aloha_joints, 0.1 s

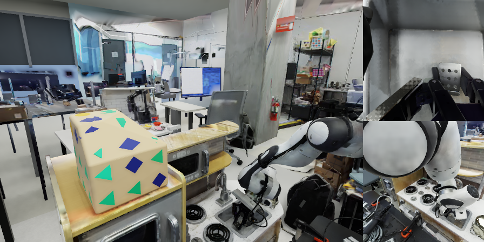R joints -29 78 14 -79 25 152 40, 633 -123 -47, 15 41 -90, 99 0 17, 28. Camera 124 598 737, 78 -57 -27, -59 -81 0
[-0.509, 1.369, 0.249, -1.374, 0.433, 2.658, 0.696, 0.33]

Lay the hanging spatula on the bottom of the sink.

[-0.495, 1.372, 0.250, -1.365, 0.430, 2.621, 0.712, 0.46]
